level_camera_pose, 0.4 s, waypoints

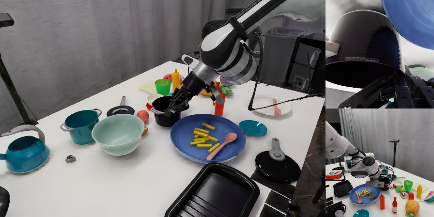R 7 414 638, -65 76 -9, 13 -1 -99, 6. Camera 492, -2 53 85, 100 4 0
R502603409435576491513499401006

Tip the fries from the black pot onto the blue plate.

R499605410435575490516500401000
